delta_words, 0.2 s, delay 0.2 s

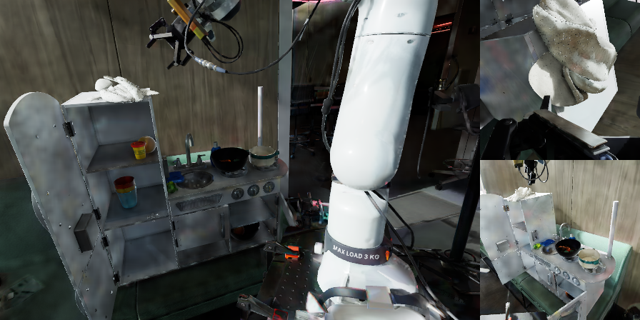R -275 -87 874, -77 64 -1, -64 -77 0, 88. Camera 418, -1 31 95, 100 4 0

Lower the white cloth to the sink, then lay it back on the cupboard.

R right 21 down 81 away 2 tipaway 1 cw 3 tipleft 13 close 43
